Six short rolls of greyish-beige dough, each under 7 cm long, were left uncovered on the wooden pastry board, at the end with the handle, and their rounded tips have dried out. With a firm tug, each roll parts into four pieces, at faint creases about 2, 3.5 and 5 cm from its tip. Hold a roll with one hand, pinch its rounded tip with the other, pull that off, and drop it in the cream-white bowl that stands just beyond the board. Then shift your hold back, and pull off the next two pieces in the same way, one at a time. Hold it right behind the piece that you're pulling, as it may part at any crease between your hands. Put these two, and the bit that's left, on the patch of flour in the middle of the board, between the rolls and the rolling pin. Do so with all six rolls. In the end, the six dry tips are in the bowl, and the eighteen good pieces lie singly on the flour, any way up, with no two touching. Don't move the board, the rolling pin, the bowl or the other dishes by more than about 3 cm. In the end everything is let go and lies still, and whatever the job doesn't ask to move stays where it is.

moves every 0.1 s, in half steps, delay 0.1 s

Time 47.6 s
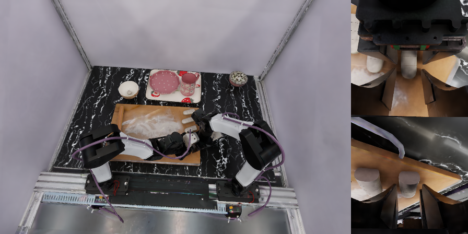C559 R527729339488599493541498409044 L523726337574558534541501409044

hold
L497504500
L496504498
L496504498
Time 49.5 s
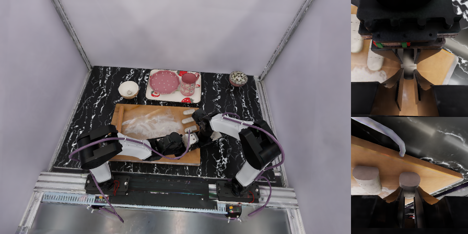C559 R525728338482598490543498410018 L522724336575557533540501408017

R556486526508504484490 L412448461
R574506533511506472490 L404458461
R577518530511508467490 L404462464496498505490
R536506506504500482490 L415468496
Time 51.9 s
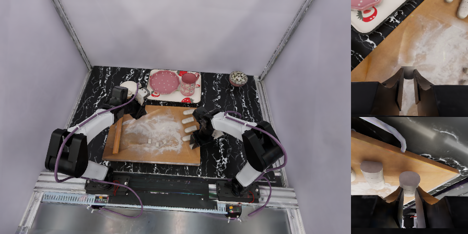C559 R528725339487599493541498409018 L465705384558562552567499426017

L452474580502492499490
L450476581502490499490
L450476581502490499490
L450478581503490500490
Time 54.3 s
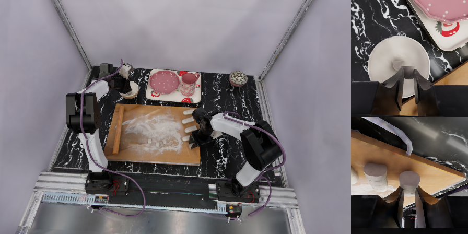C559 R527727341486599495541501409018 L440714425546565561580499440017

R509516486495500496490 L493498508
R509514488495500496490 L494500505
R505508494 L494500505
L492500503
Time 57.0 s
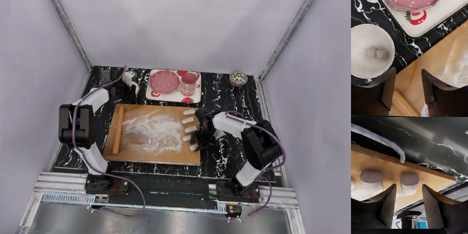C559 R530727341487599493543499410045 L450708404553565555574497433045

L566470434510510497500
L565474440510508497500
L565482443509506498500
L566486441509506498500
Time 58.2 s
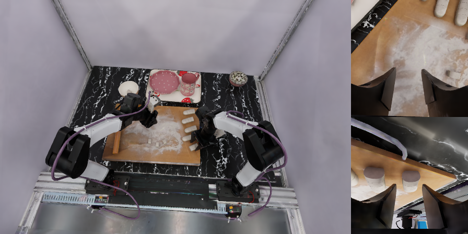C559 R530726341487599493543499410045 L480711371565562544558498419045

L562488447509500496500
L562488447509500496500
L562486449509500496500
L562488449508500494500
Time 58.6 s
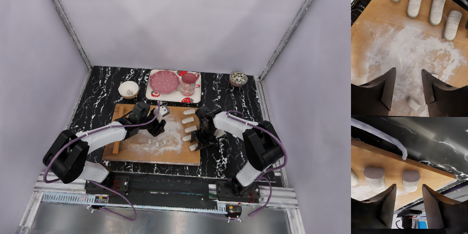C559 R530726341487599493543499410045 L490713360567562540552498415045

L562488449508498494500
L562488449510498493500
L564488448508498491500
L565490450507498492500
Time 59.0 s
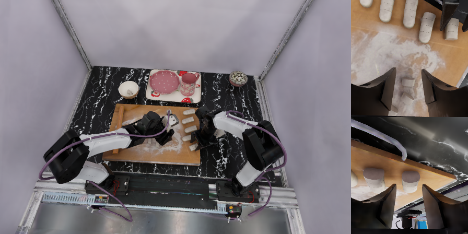C559 R531726341487599493543499410045 L500714349570562536546499411045

L565494450507498492500
L568500455505498494500
L572500457505498494500
L574496463505498494500
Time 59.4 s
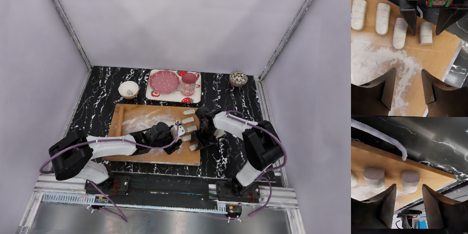C559 R530726341487599493543499410045 L511717337572562531540500408045

L580496491506496491500
L583490516508494487500
L579488534509492486500
L571486532509492486500
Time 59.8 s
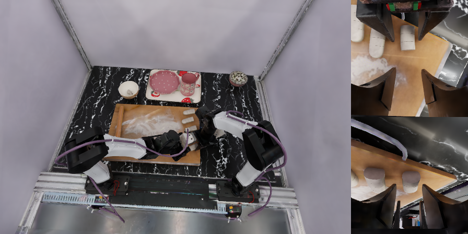C559 R530726341487599493543499410045 L518723334572563529537500407045

L559476529509494486500
R500504500 L547476523508494484500
R500510500 L536480518507494485500
R502512499 L531486515506494488500
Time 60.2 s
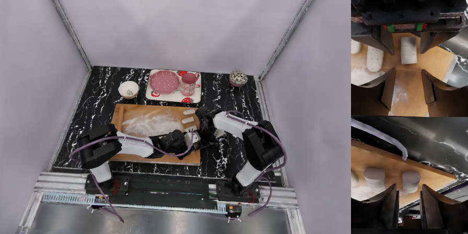C559 R530726341487599493543499410045 L524725337573562530538500408045

R500514497 L525490514506494491500
R502514496 L523492511506494491500
R504516492 L521492512506494491500
R506518491 L520494510506494491500
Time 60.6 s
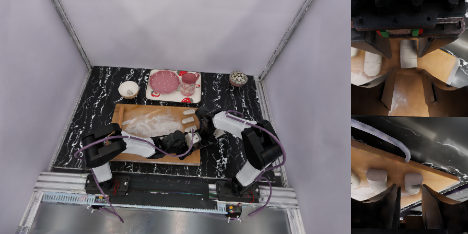C559 R530727342487599494543500410045 L525727337573561530538501408045

R506516488 L516492508504494492500
R508516487 L512492506504494495500
R508514487 L506494505502494496500
R509514486 L506494505502494496500
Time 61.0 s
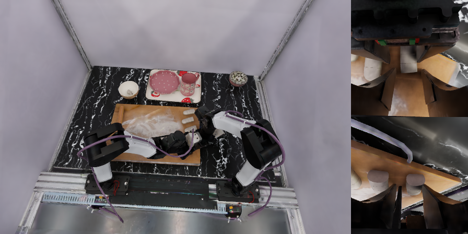C559 R530728342487599494543500410045 L526727338575559531538501408045

R508512484 L506494505502494496500
R508512484 L505494504503494498500
R508510487 L504494502
R504506492 L504494502
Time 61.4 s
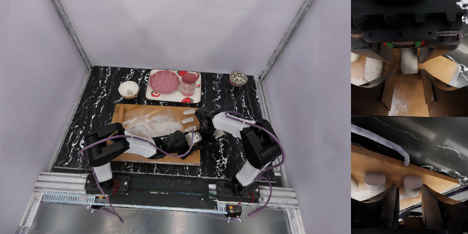C559 R530729341487599493543499410045 L527727338575558532539501408045

R502502496 L504494499
L503494500
L503496500
L503496500
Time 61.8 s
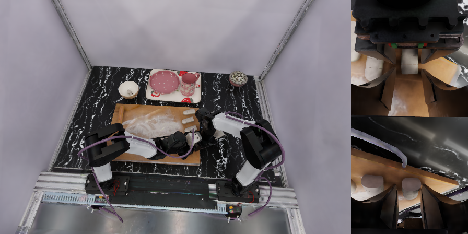C559 R531729341487599493543499410045 L527727338574558534541501409045

L503496500
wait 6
R500500500499500498460 L502498499500500500460
R500500500499500498460 L502498499500500500460
R500500500500500500468 L501498502500500500468
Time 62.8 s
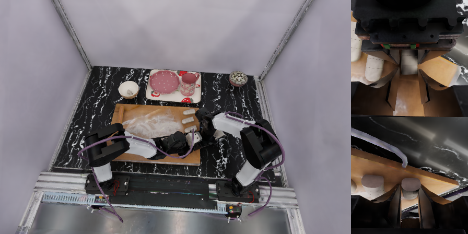C559 R531729341487599493543499410026 L527727338574558534541502409026

R498500501500500500482 L501498502500500500484
R498500501500500500482 L500498500500500500484
R498500501500500500482 L501498502500500500484
R509488506 L481478491
R517474510 L461458481
R522472513 L437446469
R533476518 L419442460
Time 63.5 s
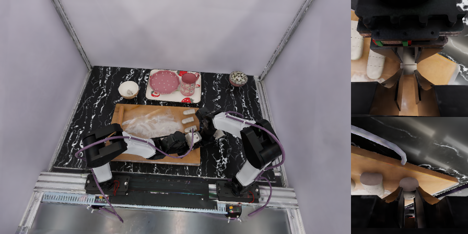C559 R528726340481598489543498410019 L524724338574558535541502409018

R551490522507500485490 L412448455
R538492514504500489490 L407468472497512502490
R516490505504496495490 L396502490494520509490
R506488505505496496490 L397526499493526515490
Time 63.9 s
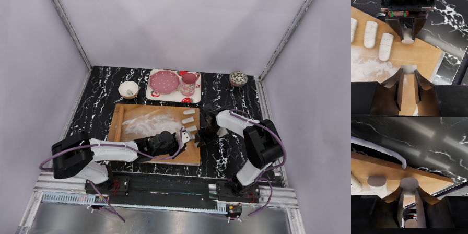C559 R534727342486599491541497409018 L515711333579551534539501408018

R505488506504496499490 L403532520495530516490
R503488508 L420530526497538512490
R502488506 L426530535496542511490
R488488501 L429528535496546508490
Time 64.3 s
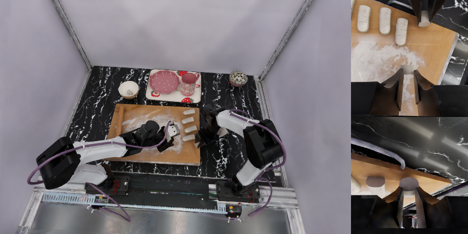C559 R535727342487599490543497410018 L502712341579554528533502406018

R475488496 L437522532495550506490
R463490490 L445510533495552504490
R468498491 L451518528496552501490
R476504495 L455532516494550499490
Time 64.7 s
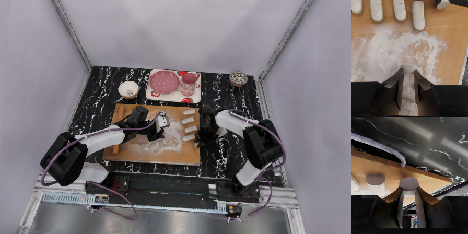C559 R533726341488599490544497410018 L491714352580558517519503402017

R487508502504506502490 L461542501493546498490
R489510505504504502490 L468540491490540497490
R491512502 L483532483494532495490
R492514499 L492526479494522492490
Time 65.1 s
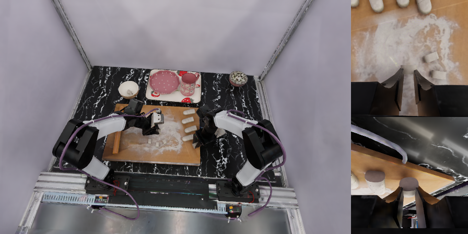C559 R532726341487599492544498410018 L485720358580560504503502400017

R495516496 L497526475492516493490
R495518494 L497524475491510494490
R497518492 L495528476491506494490
R496520491 L495528479491504494490
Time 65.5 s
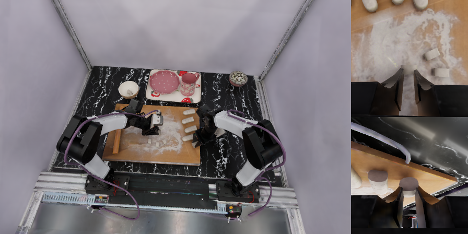C559 R531727342487599493544500410018 L485722358581559499497504400017

R496520491 L493530478491504494490
R497520490 L495532476489504496490
R497520490 L495526476489504496490
R497518490 L493518478489504496490
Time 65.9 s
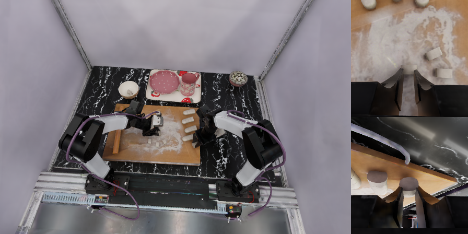C559 R531727342487599493544500410018 L485725358581559499496504400017

R497518490 L492514476489504496490
R497518490 L494514475489504496490
R497516490 L494512475489504496490
R498510494 L494514475489504496490
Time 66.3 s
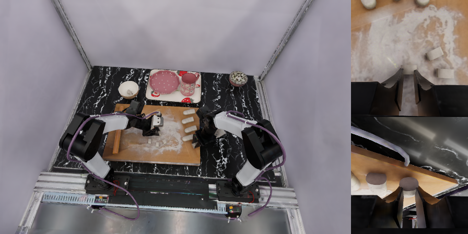C559 R531728342487599493543499410018 L485725358581559499496504400017

R498506497 L492512476489504496490
L495508484490502497490
L497504490
L500500493
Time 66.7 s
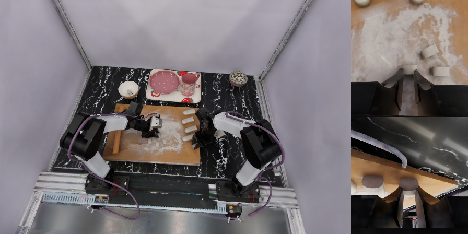C559 R531729341487599492543499410018 L484726356582557496495501400017

L498502494
L498502494
L498502497
hold
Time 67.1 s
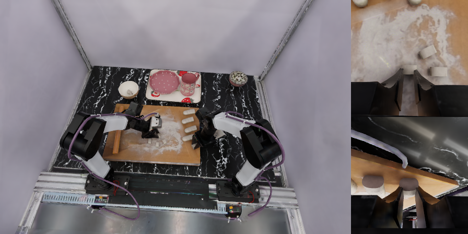C559 R531729341487599492543499410018 L484726355582556495495500400017

hold
hold
hold
R500500500500500500527 L501500502501500502524
R500500500500500500527 L500500503501500502524
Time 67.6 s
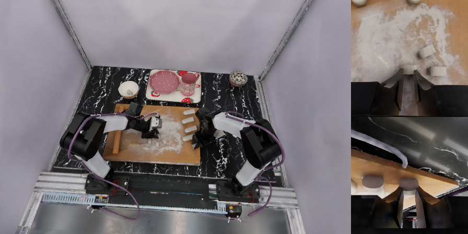C559 R531729341487599492543499410019 L484727355582557495495499400018

R500500500500500500525 L500500503503500500521
hold
hold
hold
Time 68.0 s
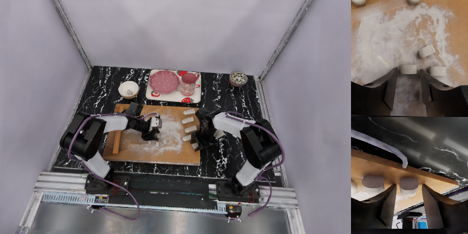C559 R531729341487599492543499410044 L484727355582557495494499400040

hold
R516488508500504500500 L500470503
R529476516500506500500 L500442503503498500500
R529476516500506500500 L523428491503488500500
R524476512 L548418484504480499500
R511476512 L555432484503478500500
R504476509 L567462473498474501506
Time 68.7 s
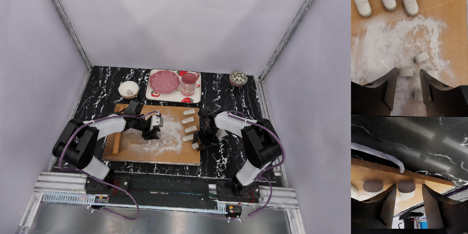C559 R534729341488599491540496408044 L487718352583556498497501400040

R504476512 L567488476496466501506
R502476513507500502500 L574496475496464501500
R502478513507500502500 L583488478500462497500
R499482513 L587476490505460494500
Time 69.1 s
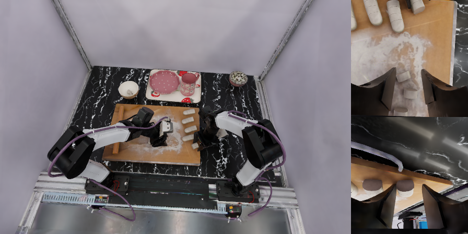C559 R534727342487599492540497409044 L499718342580560502505497400045

R500492507 L588472492507458492500
L588476492507458492500
L590480494505456494500
L590482498505456494500
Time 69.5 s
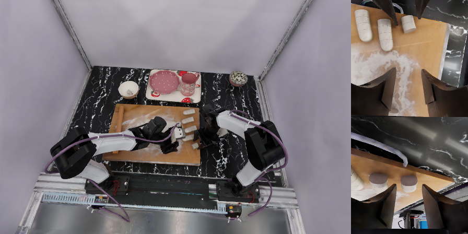C559 R534726343487599493541499409044 L509718336579561511515499401045

L599476524507456490500
L606468546509456486500
L604468557510458483500
L584468550508466484500
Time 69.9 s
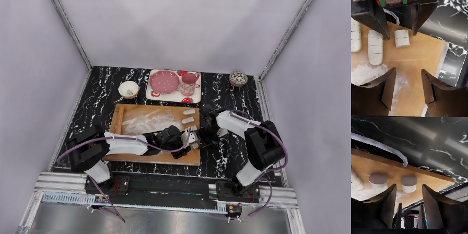C559 R534726343487599493541499409044 L522721336573564524530500405045

L562480537508476484500
L544488530508484484500
L538492524508488484500
R500508500 L534496520507490485500
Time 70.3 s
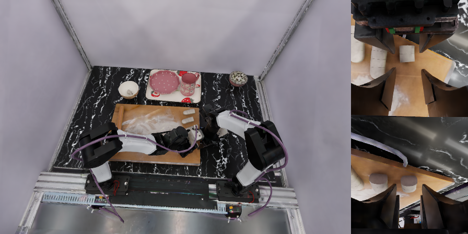C559 R534726343487599493541499409044 L526723338572563528536501407045

R500510500 L532492516507492485500
R500514500 L528492514507492485500
R500518500 L524494512507494485500
R502520499 L521498512505494486500
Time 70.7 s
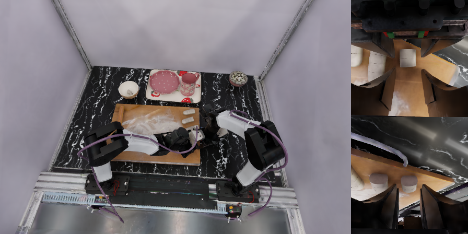C559 R534726343487599494541499409044 L528726339573562530537501407045

R502524496 L519502509504494489500
R502524493 L519500509504494489500
R504522492 L517494510504492489500
R504518492 L513492508503492490500
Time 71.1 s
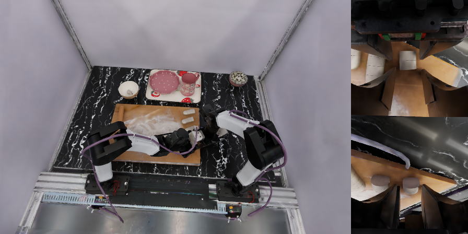C559 R534727343487599494541500409044 L529727340574560530537501407045

R504516492 L512494506502494493500
R504516492 L511494504502494493500
R504516489 L511494504502494493500
R504514492 L512494506502494493500
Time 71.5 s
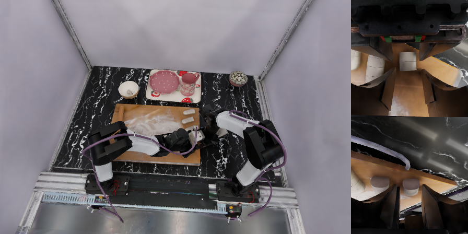C559 R534728343487599494541500409044 L529727340574560530537501407045

R502508493 L509494506504494495500
L507494502502496496500
L504494502
L504494502
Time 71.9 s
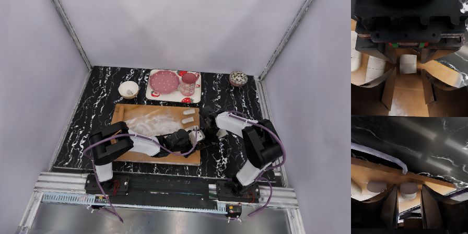C559 R534729343487599493541499409044 L530727340574558533540501408045

L501496502
hold
hold
R500498500500500500460 L500498500500500500460
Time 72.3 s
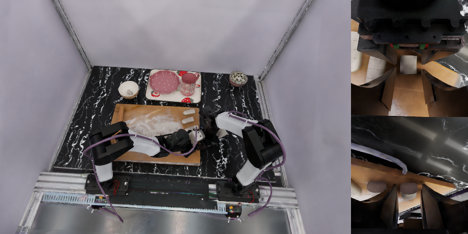C559 R534729342487599493541499409044 L530727341575558533540501408045

R500498500500500500460 L500498500500500500460
R500498500500500500467 L500498500500500500468
R500498500500500500482 L502498499500500500483
R500498500500500500482 L500498500500500500483
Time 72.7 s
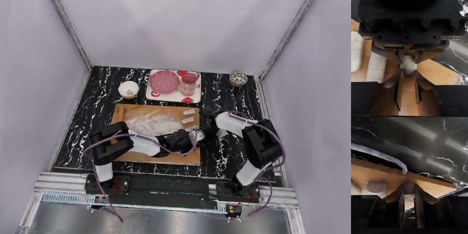C559 R534729343487599493541499409018 L530727341575558533540501408018

R500498500500500500482 L500498500500500500483
R508486504 L481478491
R519474509 L461458481
R523472511 L436446470
R535474517 L421440464
R534478520502500493490 L418444463
R515466514 L416466470500508503490
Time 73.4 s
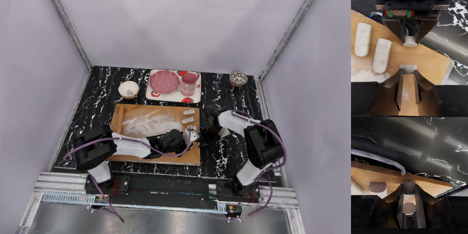C559 R537728343487599491539497408018 L522719337576555534540501408018

R502454513506496501490 L409490475498514507490
R489440505504496502490 L406504497497520510490
R480426500 L410506519497524510490
R462438506 L414508536499528508490
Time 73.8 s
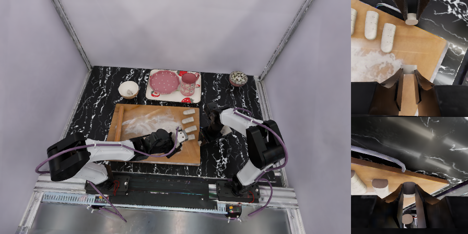C559 R539724344488599491540497408018 L510714335578555532537501407018

R447456512504502502490 L417510536498534507490
R437476512 L425512526498538507490
R435488516 L427510522498540504490
R434496521497508500490 L430506519498544501490
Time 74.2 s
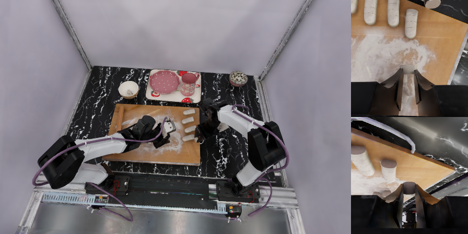C559 R532718346487599494541500409018 L497715345578557527532501405018

R433496524497508500490 L435498523499542498490
R423494527500508500490 L440492527499544498490
R413492530500508500490 L445490526498544497490
R405492533500510500490 L441492524496544495490
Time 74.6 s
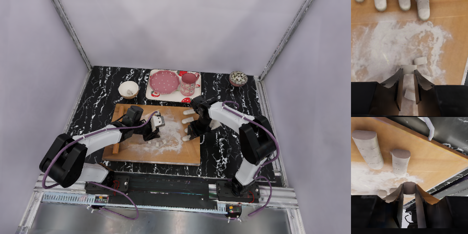C559 R523718350487599493539499408018 L485716353579559518521502402018

R402494532500510500490 L443508517496542495490
R404494531497512500490 L449522508495542494490
R407494529497510500490 L454530502494542492490
R413506527497510500490 L471518491494534492490
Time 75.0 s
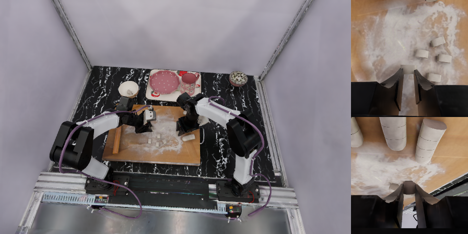C559 R508718355487599494537500407018 L475719361579560507507502400018

R423518520499508498490 L489500486495524489490
R435524513498508497490 L503484478496516488490
R444524511498506497490 L507480480496512488490
R459520508 L507490485495508489490
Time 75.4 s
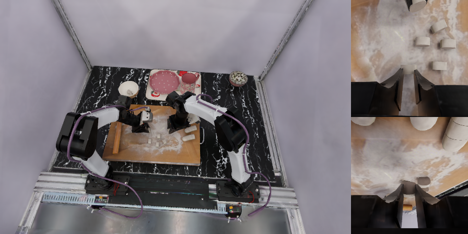C559 R498722359487599494535499406018 L472722361579561499498502400018

R474518505 L508500487495506489490
R484518499 L507508490493504490490
R484518502 L504514489493502490490
R486522501 L503518490494502492490
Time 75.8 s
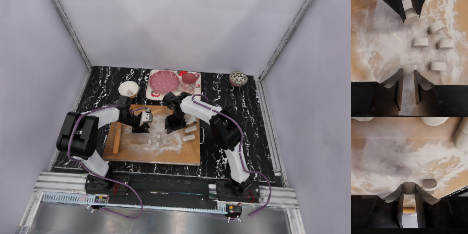C559 R495724360488599493534497406018 L472723361580560497495502400018

R486528498 L503518490494502492490
R489530496 L502520489492500493490
R489528496 L502522486492500493490
R489522496 L501516484492500493490
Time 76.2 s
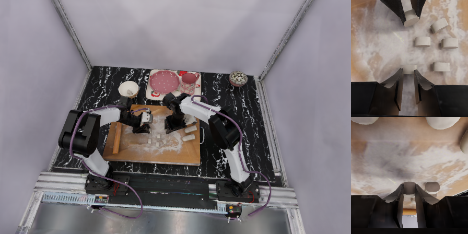C559 R495727361488599494534498406018 L472725361580560497495503400018

R488516494 L501510484492500493490
R488512494 L502506486492500493490
R490512493 L501504484490500493490
R490512493 L500504483490500493490
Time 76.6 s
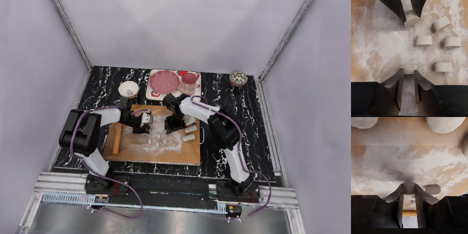C559 R495728361488599494534498406018 L472726362580559498495504400018

R491512492 L500504483490500493490
R492510493 L500504483491500494490
R495506494 L499504486492500496490
L500502490
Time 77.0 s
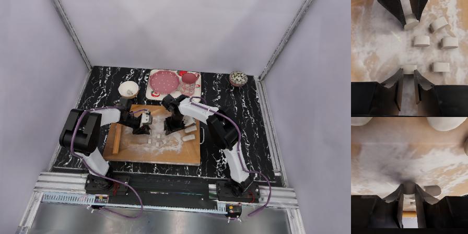C559 R494729360488599493534498406018 L472727360582557497495501400018

L501500494
L499500496
hold
hold
